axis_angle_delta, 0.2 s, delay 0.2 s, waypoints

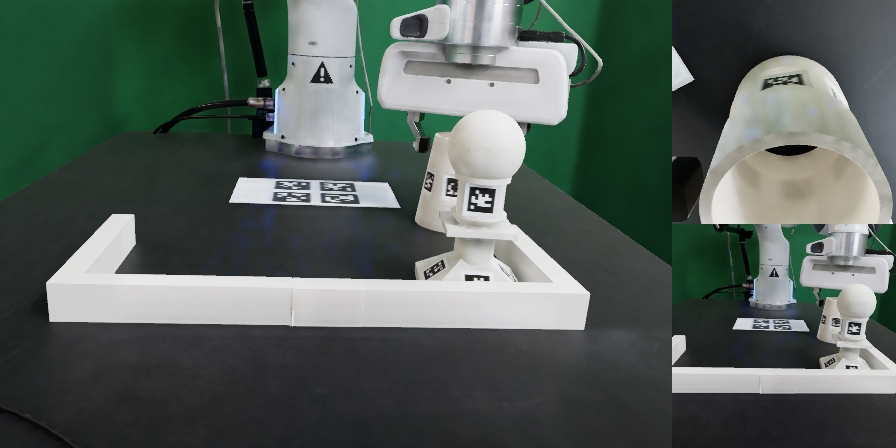R 399 136 88, 0 0 -100, 48 88 0, 79. Camera 1092 -71 212, -95 9 -30, 8 100 5

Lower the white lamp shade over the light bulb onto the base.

position: -0.3 -0.3 0.0; rotation: 0.56 -0.82 0.11 0.7; gripper: 7.6
